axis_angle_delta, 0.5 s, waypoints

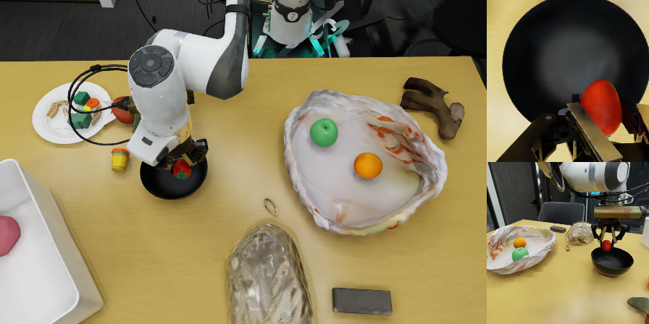R 628 -287 105, 0 -3 -100, -24 97 -3, 39. Camera 985 -129 818, -47 -1 -88, -3 100 0

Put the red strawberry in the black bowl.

position: 1.2 -2.3 -5.1; rotation: 0.48 0.00 -0.88 3.2; gripper: 0.0
